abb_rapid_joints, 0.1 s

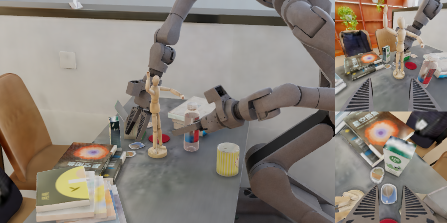R joints 58 6 -148 -77 147 -17 -9, 582 93 54, 32 27 -91, 65 -76 1, 63. L joints 103 34 -49 -131 -32 26 -54, 373 315 185, 66 -56 -50, -64 -77 1, 99. Camera 363 1788 845, 5 -92 -38, -100 -5 0
T_ROB_R: MoveAbsJ [58.4,5.7,-147.6,-77.5,146.7,-17.4,-9.2], vmax, fine, tool0;
T_ROB_R: g_MoveTo 63.4;
T_ROB_L: MoveAbsJ [103.2,33.6,-49.1,-131.1,-32.3,26.4,-53.6], vmax, fine, tool0;
T_ROB_L: g_MoveTo 99.3;

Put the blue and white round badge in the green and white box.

T_ROB_R: MoveAbsJ [56.6,6.4,-146.7,-74.3,146.5,-20.5,-9.1], vmax, fine, tool0;
T_ROB_R: g_MoveTo 63.1;
T_ROB_L: g_MoveTo 99.9;
